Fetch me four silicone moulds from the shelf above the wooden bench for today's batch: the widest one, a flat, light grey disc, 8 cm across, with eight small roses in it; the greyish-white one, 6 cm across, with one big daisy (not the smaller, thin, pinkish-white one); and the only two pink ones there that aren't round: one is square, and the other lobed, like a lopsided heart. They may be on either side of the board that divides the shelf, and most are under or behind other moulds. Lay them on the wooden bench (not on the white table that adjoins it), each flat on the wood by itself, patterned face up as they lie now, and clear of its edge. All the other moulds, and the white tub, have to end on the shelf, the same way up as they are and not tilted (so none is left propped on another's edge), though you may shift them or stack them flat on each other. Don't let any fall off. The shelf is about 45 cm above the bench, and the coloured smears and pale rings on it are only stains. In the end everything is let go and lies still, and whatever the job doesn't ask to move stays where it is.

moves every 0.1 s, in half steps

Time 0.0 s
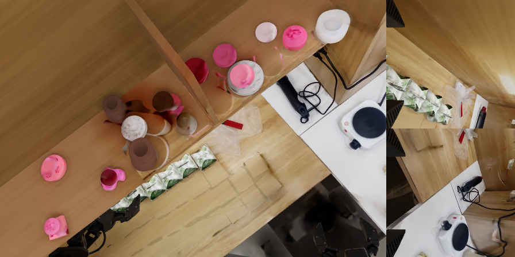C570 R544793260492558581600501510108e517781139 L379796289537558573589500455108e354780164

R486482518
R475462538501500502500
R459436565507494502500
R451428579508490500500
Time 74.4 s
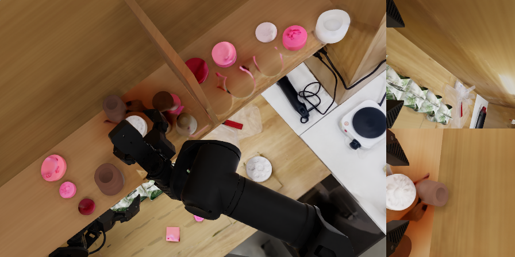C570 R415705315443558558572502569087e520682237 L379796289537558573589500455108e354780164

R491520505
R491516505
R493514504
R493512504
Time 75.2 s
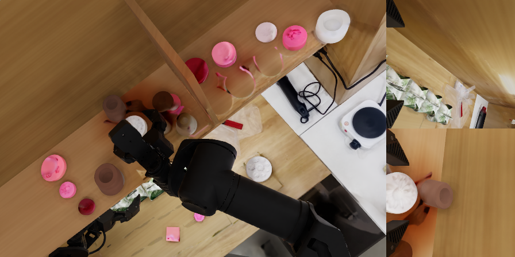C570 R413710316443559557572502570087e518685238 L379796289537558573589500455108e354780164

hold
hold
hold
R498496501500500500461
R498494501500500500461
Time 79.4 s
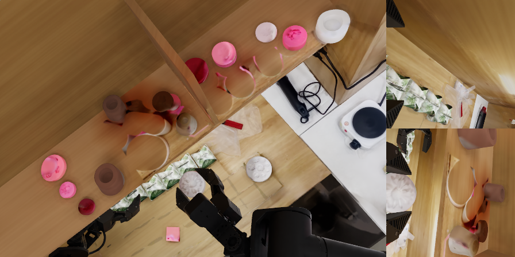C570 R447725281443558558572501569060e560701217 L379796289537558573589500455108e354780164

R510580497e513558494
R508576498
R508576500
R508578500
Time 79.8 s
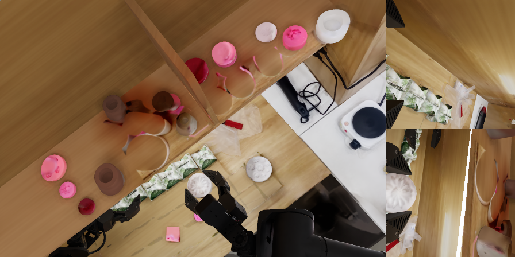C570 R449739282443558558572501569060e562711215 L379796289537558573589500455108e354780164

R508580498
R506578498
R508580498
R508580498e504554484
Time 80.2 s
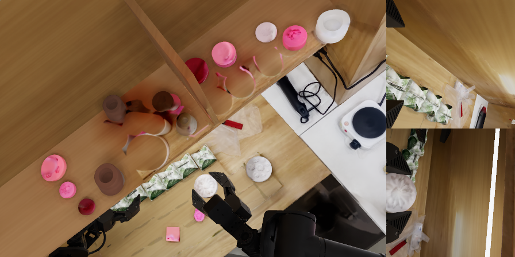C570 R451754283443558558572501569060e564719213 L379796289537558573589500455108e354780164

R508580498e504554484
R505578497
R506576498
R507580496
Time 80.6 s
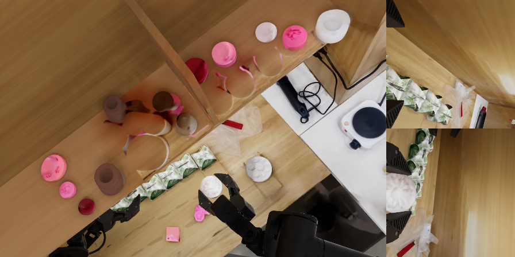C570 R452768284443558558572501570060e564728210 L379796289537558573589500455108e354780164

R508580498
R510580497
R510580497
R510580497e497544480
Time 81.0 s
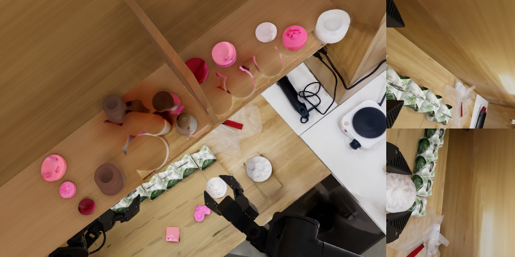C570 R454783285443558558572501570060e564734206 L379796289537558573589500455108e354780164

R510580497e494546479
R505576497
R505576497
R505578495
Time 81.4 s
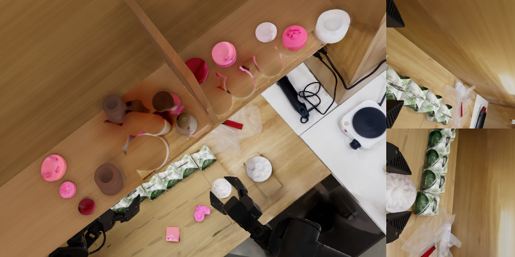C570 R456797285443558558572501569060e563742203 L379796289537558573589500455108e354780164

R505580495
R503578495
R505572495
R502550493e491528488
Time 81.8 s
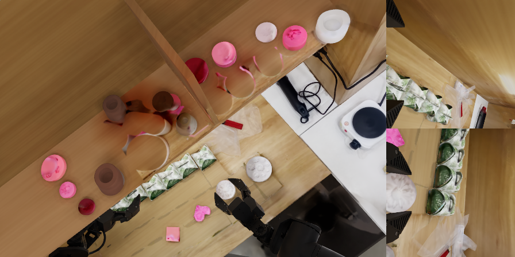C570 R457811286443559558572502569060e562747202 L379796289537558573589500455108e354780164

R500540494e491526488
R499536496
R499534496
R499530496
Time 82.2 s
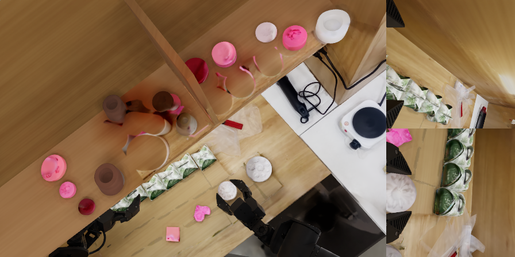C570 R457817286443559558572502569060e560750200 L379796289537558573589500455108e354780164

R497524495
R498516494
R497512495
R497514497
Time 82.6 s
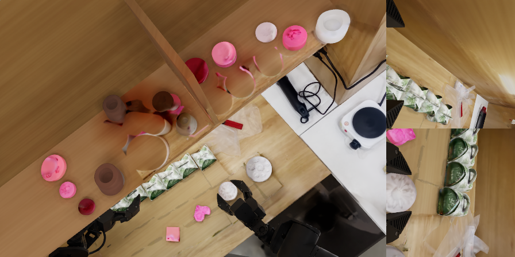C570 R458820286443559558572502569060e560752200 L379796289537558573589500455108e354780164

R497516495
R497516495
R497516495
R497512495
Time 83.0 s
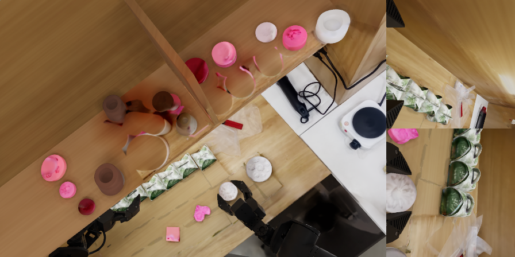C570 R457822286443559558572502569060e559753200 L379796289537558573589500455108e354780164

R497508495
R497504497
R497502497
R497502497
R497502497
R497502497
hold
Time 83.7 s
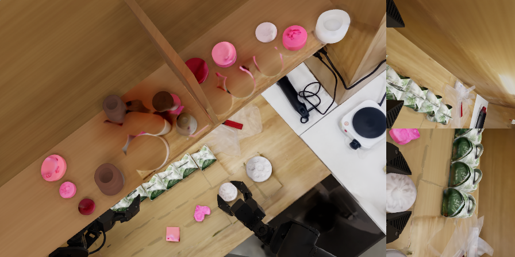C570 R457823285443559557572502569060e559753200 L379796289537558573589500455108e354780164

hold
R500498500500500500540
R500494500500500500540
R503482497500500500540
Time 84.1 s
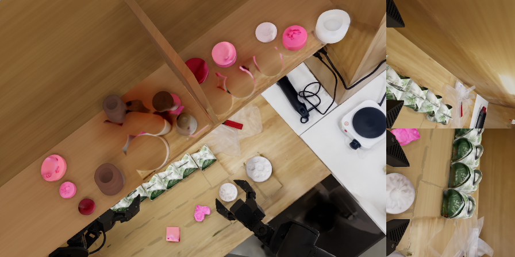C570 R457822285443559557572502570091e559752200 L379796289537558573589500455108e354780164

R505470497500500500523
R515440494502500499511
R520418489
R527406485
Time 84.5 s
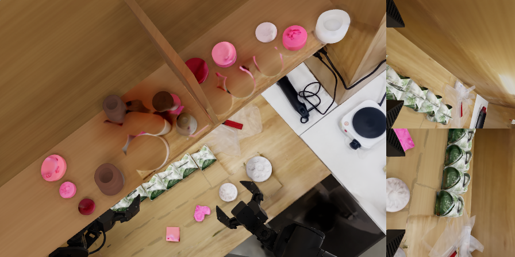C570 R460811282443559557572503570108e564747197 L379796289537558573589500455108e354780164

R528406480
R525428485
R518450491e515482477
R509476495e507496486
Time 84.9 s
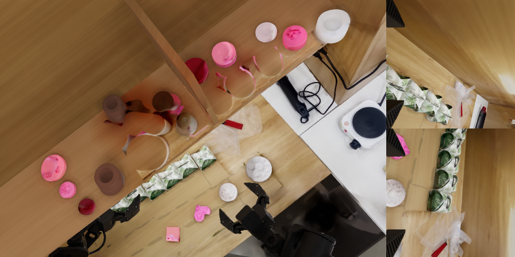C570 R464798279443559558572502570108e568740193 L379796289537558573589500455108e354780164

R501492498
R501500498
hold
hold
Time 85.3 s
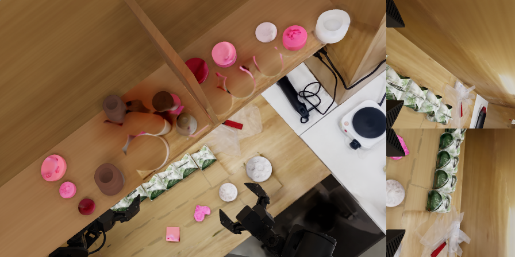C570 R464798279443558558572502570108e569740193 L379796289537558573589500455108e354780164

hold
hold
hold
hold
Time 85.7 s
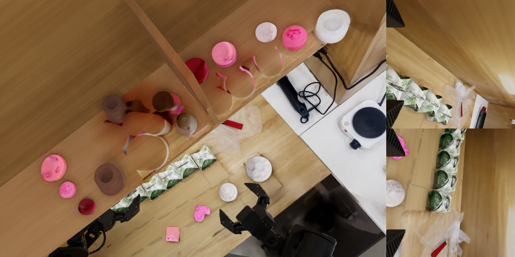C570 R464798279443559557572502570108e569740192 L379796289537558573589500455108e354780164

hold
hold
hold
hold
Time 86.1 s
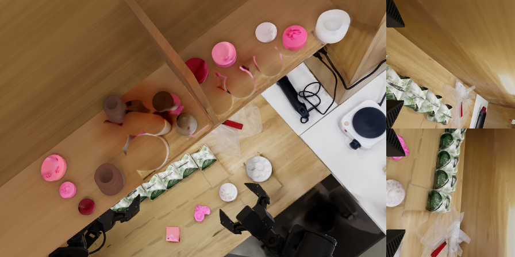C570 R464798279443559557572502570108e569740192 L379796289537558573589500455108e354780164

hold
hold
hold
hold
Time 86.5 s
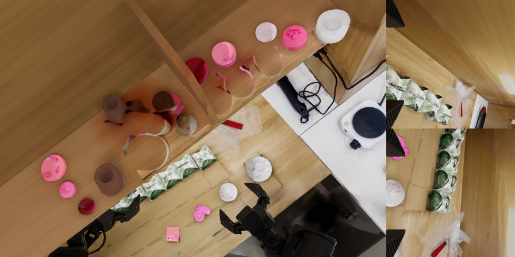C570 R464798279443559557572502570108e569740192 L379796289537558573589500455108e354780164

done
